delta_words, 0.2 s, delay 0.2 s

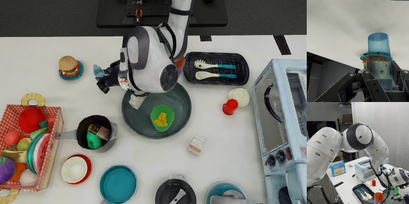R -195 689 458, -68 60 42, -49 5 -87, 33. Camera 756, -1 89 45, 100 1 0

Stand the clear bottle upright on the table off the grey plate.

R left 13 down 5 near 7 tipnear 2 cw 1 tipleft 4 close 33
